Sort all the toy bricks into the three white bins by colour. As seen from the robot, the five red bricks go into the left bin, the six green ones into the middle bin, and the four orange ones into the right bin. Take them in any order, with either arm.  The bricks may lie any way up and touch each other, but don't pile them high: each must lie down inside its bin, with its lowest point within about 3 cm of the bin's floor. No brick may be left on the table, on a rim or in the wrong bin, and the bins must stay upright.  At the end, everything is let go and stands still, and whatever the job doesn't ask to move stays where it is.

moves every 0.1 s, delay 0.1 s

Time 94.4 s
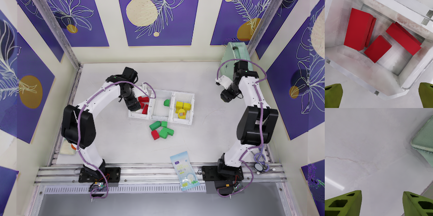C560 R590704388504596528574478564040 L462707382514595527537520409077

L492493492499499503500
L494499495
L497502498
hold
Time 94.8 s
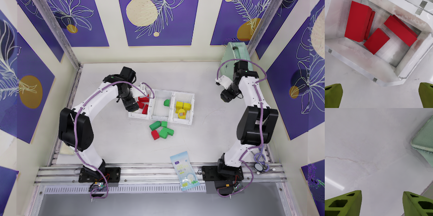C560 R590704388504596528574478564040 L459704379512596527537521409077

hold
L501500502
L501500502
L501500502
L501500502
L501500502
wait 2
L496503512499489499477
L491505523498478498477
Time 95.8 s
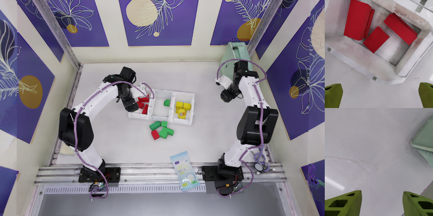C560 R590704388504596528574478564040 L459704379511596526537521409077

L481506538498462497488
L474508546499449496500
L470508545500443496500
L471507542502440495500
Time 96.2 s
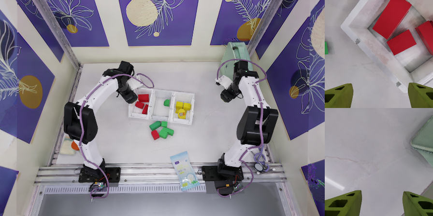C560 R590704388504596528574478564040 L453705391504596529565519427055

L473504539505440494500
L474502537507440494500
L474501537510441493500
L473500538512441492500
